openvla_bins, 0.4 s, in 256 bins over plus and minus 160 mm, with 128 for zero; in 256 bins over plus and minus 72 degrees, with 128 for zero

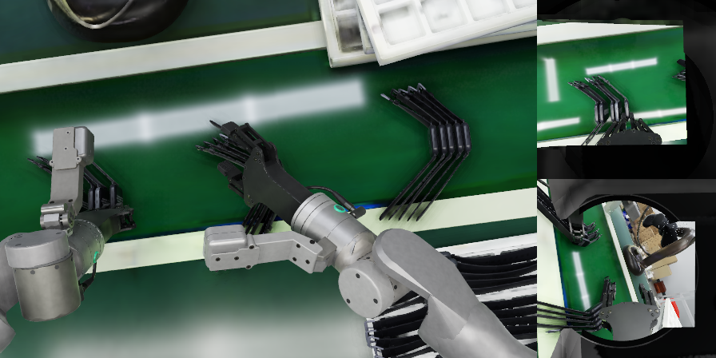R -49 -37 760, -67 -55 50, 14 -75 -65, 56. L -218 43 844, 3 -21 98, 100 -8 -5, 9. Camera 847, -7 -22 -97

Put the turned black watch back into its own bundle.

128 128 128 128 128 128 196 121 129 129 128 128 128 0
